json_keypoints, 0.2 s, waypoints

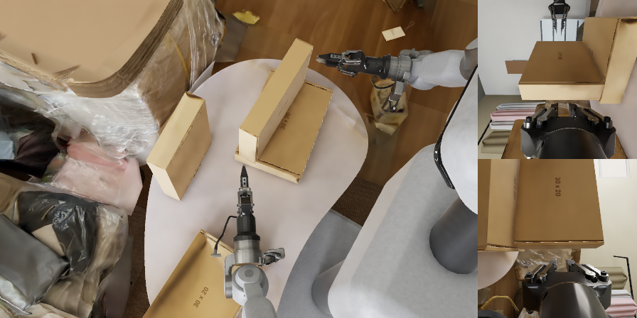R 363 -502 161, 93 38 0, 0 0 100, 18. L 375 -103 158, 55 -83 -1, -1 1 -100, 18. Camera 187 226 1352, 17 -28 -95, -85 -52 0
{"right": {"points": [252.3, -547.9, 160.4, 363.3, -502.3, 142.0, 363.2, -502.4, 179.6]}, "left": {"points": [308.5, -3.4, 159.1, 374.9, -103.1, 139.3, 375.2, -103.3, 177.0]}}

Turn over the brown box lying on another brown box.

{"right": {"points": [272.0, -538.0, 159.1, 383.0, -492.4, 140.4, 382.9, -492.4, 178.4]}, "left": {"points": [319.7, -23.4, 157.3, 386.2, -123.2, 137.8, 386.3, -123.3, 175.4]}}
